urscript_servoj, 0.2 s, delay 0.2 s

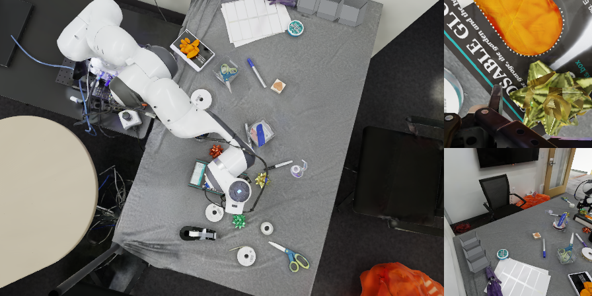R joints -24 57 -9 -68 9 125 2, 658 -382 71, 0 0 -100, 61 79 0, 88. Camera 601 -371 1312, -4 12 -99, 96 30 0
servoj([-0.4194, 0.9987, -0.1638, -1.1820, 0.1629, 2.1769, 0.0341])
rq_move(0)

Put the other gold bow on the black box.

servoj([-0.4184, 0.9934, -0.1642, -1.1863, 0.1597, 2.1761, 0.0281])
rq_move(1)
